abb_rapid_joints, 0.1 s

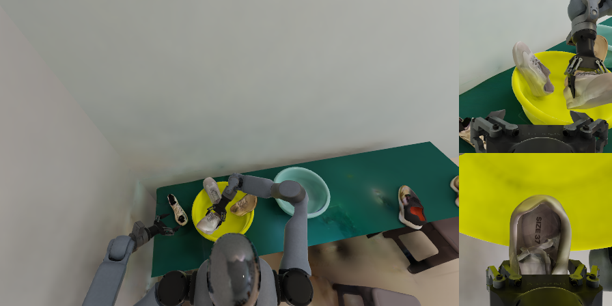R joints -146 -78 89 74 -116 -27 68, 320 139 180, -66 53 -53, -57 -81 -10, 79. L joints 143 -37 -105 -126 -61 24 44, 321 325 257, 60 -55 -58, -63 -77 9, 103. Camera -41 -4 1304, 62 2 -78, 1 -100 -3
T_ROB_R: MoveAbsJ [-146.2,-77.8,89.5,73.6,-115.8,-26.6,68.4], vmax, fine, tool0;
T_ROB_R: g_MoveTo 79.4;
T_ROB_L: MoveAbsJ [143.3,-37.5,-105.2,-126.5,-61.4,23.8,43.7], vmax, fine, tool0;
T_ROB_L: g_MoveTo 103.0;

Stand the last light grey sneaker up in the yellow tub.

T_ROB_R: MoveAbsJ [-146.4,-78.0,89.6,73.3,-115.7,-26.7,68.4], vmax, fine, tool0;
T_ROB_R: g_MoveTo 39.9;
T_ROB_L: g_MoveTo 102.7;
